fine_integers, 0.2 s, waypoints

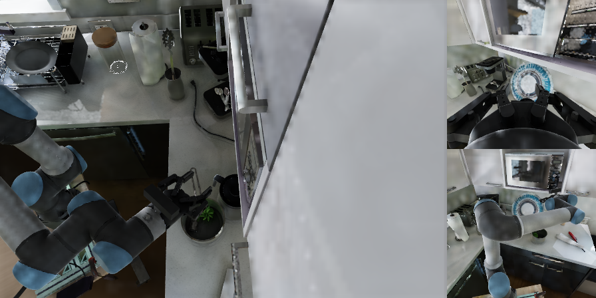R 639 -123 480, 67 67 -34, 71 -71 0, 59. Camera 686 -410 1238, 3 45 -89, 100 -7 0
63915,-12348,48020,-20911,-8679,-14689,5914

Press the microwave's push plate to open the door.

71140,-12818,54172,-20901,-8594,-14670,8456
